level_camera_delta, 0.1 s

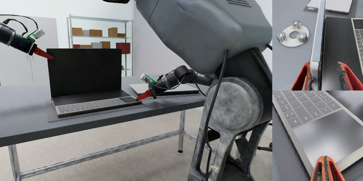R 16 227 796, -87 49 3, 4 0 100, 0. L -383 41 807, 71 49 51, 54 7 -84, 26. Camera 254, 0 23 97, 100 0 0

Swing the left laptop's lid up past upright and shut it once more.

R508513504500502496500 L508517474497503502511
